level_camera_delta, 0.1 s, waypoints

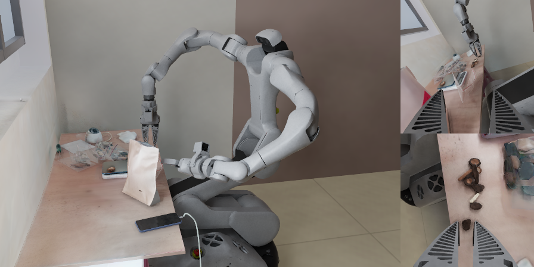R -260 811 2050, 1 100 -8, -100 0 -5, 31. L -106 715 1580, -54 32 78, 81 46 37, 103. Base. Camera 834, 0 34 94, 100 0 0

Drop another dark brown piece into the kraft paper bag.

R500505500499500500499 L500500500499499500501
